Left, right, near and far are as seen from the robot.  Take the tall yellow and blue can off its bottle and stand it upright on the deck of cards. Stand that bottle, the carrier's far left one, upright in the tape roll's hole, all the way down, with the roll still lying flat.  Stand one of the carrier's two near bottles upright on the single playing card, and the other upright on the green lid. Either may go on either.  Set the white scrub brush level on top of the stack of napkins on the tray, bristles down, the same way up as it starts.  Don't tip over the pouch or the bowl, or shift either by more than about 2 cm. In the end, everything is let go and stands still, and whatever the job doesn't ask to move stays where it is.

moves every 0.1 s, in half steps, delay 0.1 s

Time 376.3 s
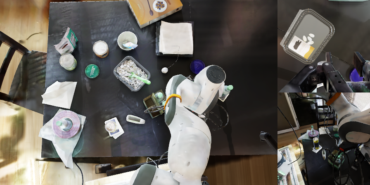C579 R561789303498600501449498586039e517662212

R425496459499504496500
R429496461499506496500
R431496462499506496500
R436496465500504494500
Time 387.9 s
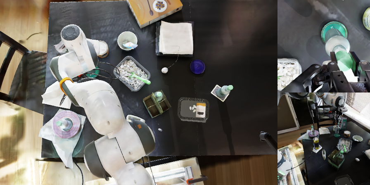C579 R429794342496600499423497564026e482688241

R496516511501504492490
R498514507501504489490
R498512507502502490490
R497510505502502490490
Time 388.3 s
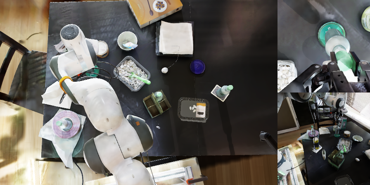C579 R428797344496600499423497563026e481692243

R497510505502504490490
R498510507502504490490
R500506506502504490490
R502502506502504490490
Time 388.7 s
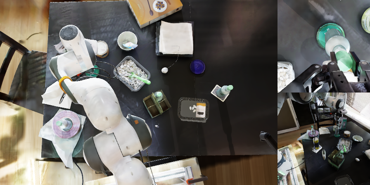C579 R427800344496600499422498563026e480694244

R504496505502504490490
R505494503502504490490
R507492502502504490490
R507492502502504490490
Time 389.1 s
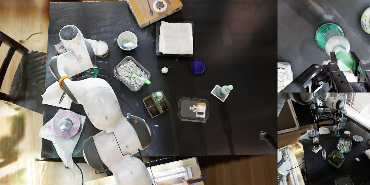C579 R426800345496600499422498563026e480695244

R506494498501504492490
R506496498500504494490
R504498499
R506500500
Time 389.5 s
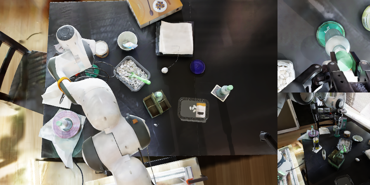C579 R426800345499600500423500564026e479695244

R504500499
hold
hold
hold
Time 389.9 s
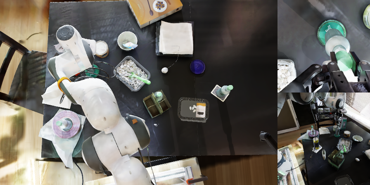C579 R427800345500600500424500564026e479695244

hold
R499508498
R500514497
R499518496
R497520497
R499522498
R498524501
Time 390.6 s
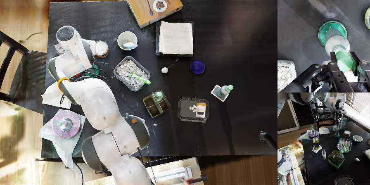C579 R427801344501600499423501564026e479695244

R498522501
R498516504
R497510505
R495506507
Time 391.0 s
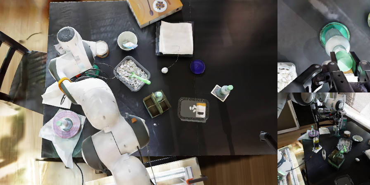C579 R427804343501600498423502564026e479696245

R495504507
R495504507
R497506505
R498506501
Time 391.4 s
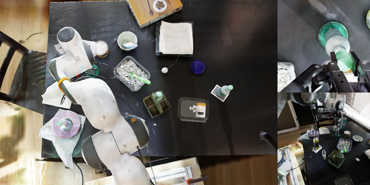C579 R427804344501600499423501564026e479696245

R500504500
hold
hold
R502498499500500500522
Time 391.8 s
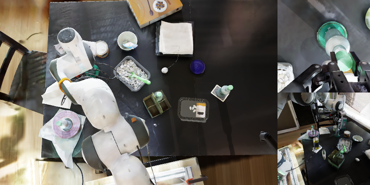C579 R427805345500600500423500564026e479696245

R500498497500500500522
R500496497500500500522
R500496497500500500515
R502468496500500500506
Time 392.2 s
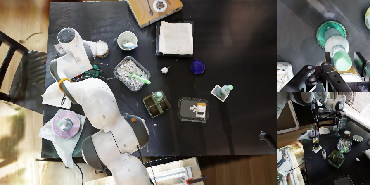C579 R426804345500600500424500564045e479696245

R502440496
R517412477497492500500
R533394456493484501500
R553424430489468502500
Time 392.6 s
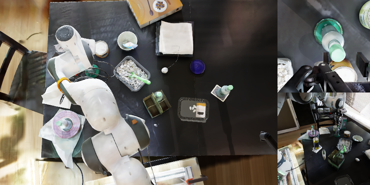C579 R426796346499600503423498564048e480693243

R566460411487456503500
R553490420485464505500
R550508417485460505500
R546514418487454509500
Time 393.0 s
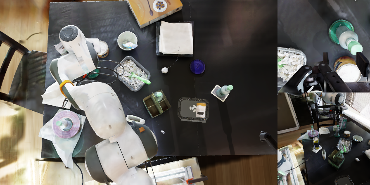C579 R435789338501600499414501551048e485683237

R550516414487446509500
R555514413488444510500
R558510414488442510500
R556508412488442510500
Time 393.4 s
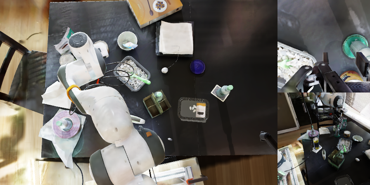C579 R444792328501600493404503529048e489677234

R556508412487442509500
R555508413487442509500
R553508415488442508500
R553506417488442508500
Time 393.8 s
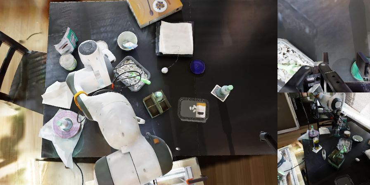C579 R453795316503599486400503501048e494672229

R553506420490442506500
R555506423491442505500
R557506425493440504500
R561506427493440501500
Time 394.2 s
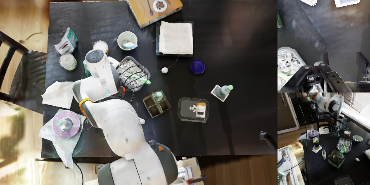C579 R462798304507598480403501475048e496668224

R562504428493440501500
R561504429494440500500
R560504432494438500500
R560504432493438498500
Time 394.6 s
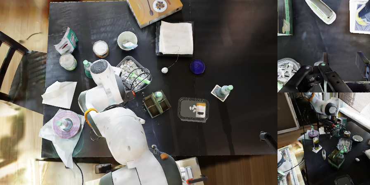C579 R472801292514596478414501449048e498665218

R560504432495438497500
R559504434495440497500
R557512438497440497500
R554518443497440497500
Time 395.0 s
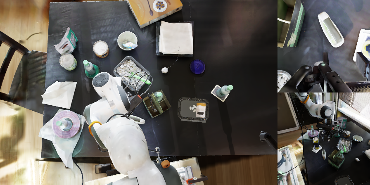C579 R481803281523595478432500427048e499662212

R537512463499456498500
R523522480499460498500
R511530498499462498500
R505536506499462498500
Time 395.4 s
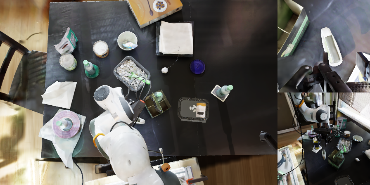C579 R488808273530594482448500414048e499660209

R499534508498468501500
R493534514498474501500
R490530516498478501500
R490526519498480501500
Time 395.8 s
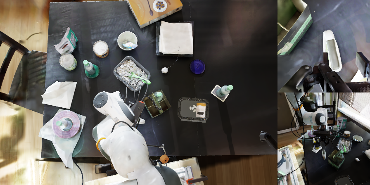C579 R490813272534593486460501408048e499661211

R490524519498482501500
R489522520498484501500
R490522522498486501500
R490522522500486503500
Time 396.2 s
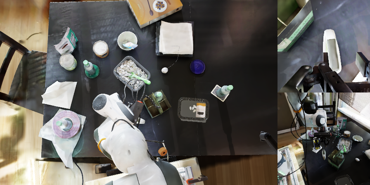C579 R490816271536592487466500406048e499662214

R491516523500488503500
R491512523501492502500
R491506523501494502500
R490502525501494502500
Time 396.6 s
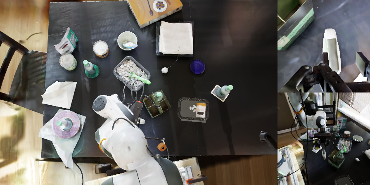C579 R490818271536592488469500405048e499663216

R488502523
R490502525
R490502522
R494502518
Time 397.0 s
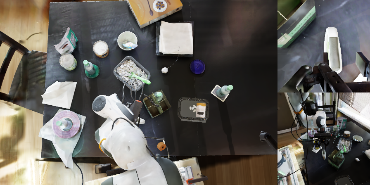C579 R489818272536593489470500404048e499663216

R496502511
R500502506
hold
hold
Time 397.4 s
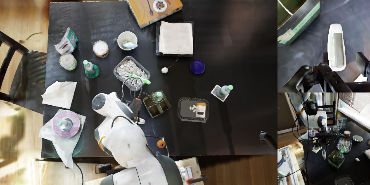C579 R488819275536593490471500404048e499664217

hold
R500498497
R500498497
R500498497
R500498497
R500498497
R500498497
R509516495
R516530494
R515534493
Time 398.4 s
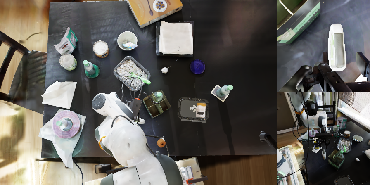C579 R489819275536593490472500404048e499665218

R512540492501500502500
R508540493
R508536493
R503528495
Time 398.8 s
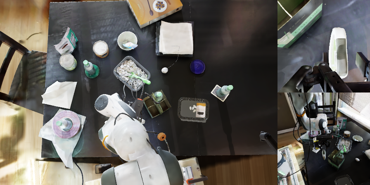C579 R491824274537592489475499403048e499666221

R503524495
R502522496
R502524496
R502526496
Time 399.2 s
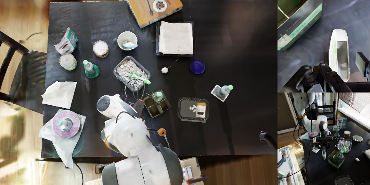C579 R493827274537592489475499403048e499668224

R502526496
R500520497
R497514500
R496508501
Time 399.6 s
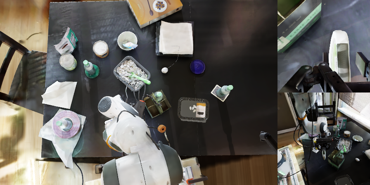C579 R494829273537592489475499403048e499669225

R494506502
R494506502
R494506502
R496506501
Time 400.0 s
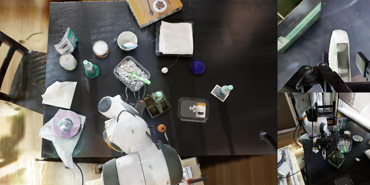C579 R493829273536593490474499403048e499669226

R497504500
hold
hold
hold
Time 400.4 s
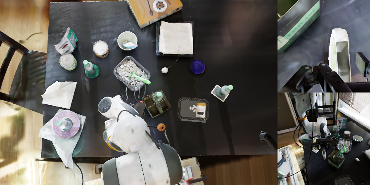C579 R493830273536593490473500404048e499669226

hold
R500500500500498500460
R500502500500498500460
R500502500499498498460
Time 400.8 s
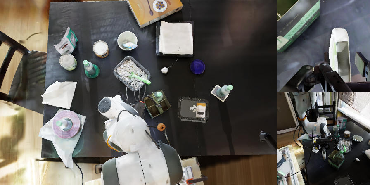C579 R493830273536593490473500404041e499669226

R502502499499500498464
R502500499500500500474
R503500500500500500482
R502500499500500500484
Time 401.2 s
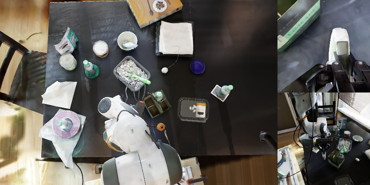C579 R493830273536593490473500404016e499669226

R500498500500500500484
R500476500500500500484
R500452500
R502406499500496500490
R502364496497492500490
R506332489496480498490
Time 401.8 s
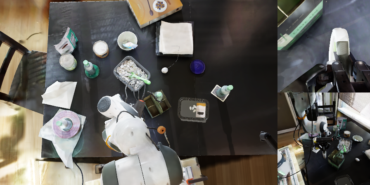C579 R492828274536593491473501404016e499668224

R511316482496472498490
R515360474497478500490
R525368486497474500490
R533374501496470498490
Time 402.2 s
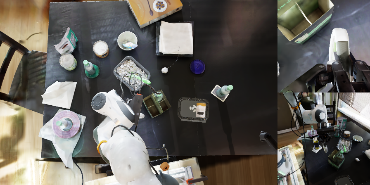C579 R491806278537593495482502402016e499659206

R546378535494466500490
R553380562494464500490
R557408575496468501490
R552436579493472501490
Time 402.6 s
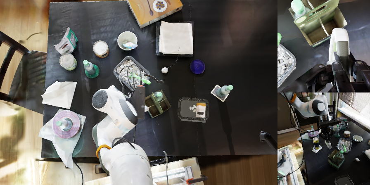C579 R497788285538592503500503400016e501656193

R547460576493474501490
R534478555492480499490
R534488561492478499490
R536494569493476498490
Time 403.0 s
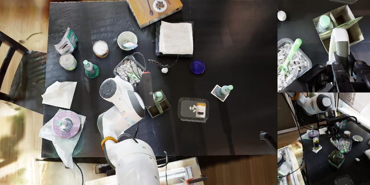C579 R504781296537593506511503401016e502656194

R542496583494474500490
R534500571496480501490
R535502575496480501490
R535500581496476501490
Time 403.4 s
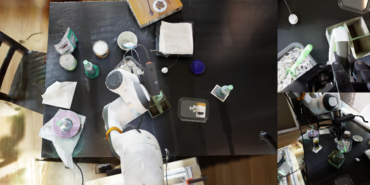C579 R509780305537592508520501402016e503657200

R539498591497474500490
R533500575498478501490
R532500578498478501490
R535500581497476503490
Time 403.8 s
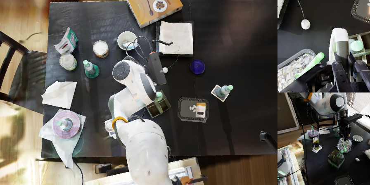C579 R514780316536592512529501404016e505659207

R539498591497474503490
R533500575498478501490
R532502578498478501490
R534502582497476500490
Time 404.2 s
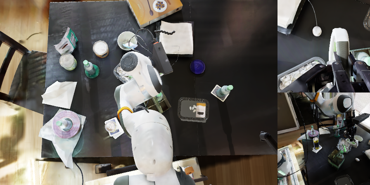C579 R520779327535592515538501407016e507662213

R537500592497474500490
R531500576498478501490
R534502579497478503490
R535502583497476503490
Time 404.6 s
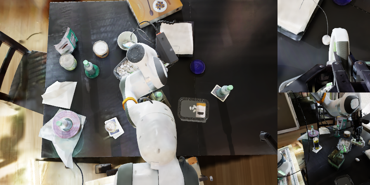C579 R525779337534592518546500411016e509665220

R538500594497474503490
R528502576498478504490
R528506579497478505490
R526506583498478507490
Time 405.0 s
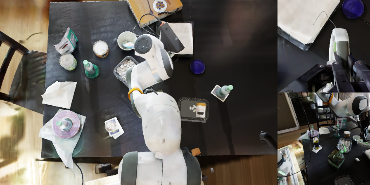C579 R530778347534592521554499416016e511669225

R530504593498476507490
R521506577498480507490
R522508578497480508490
R524508583497478508490
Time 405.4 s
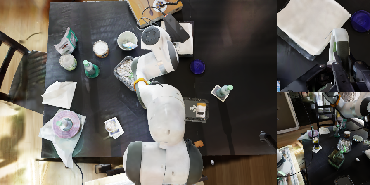C579 R536778359533591524563498422016e514675232

R529506592497474508490
R523506575497480508490
R525508576497480508490
R527508580494478508490
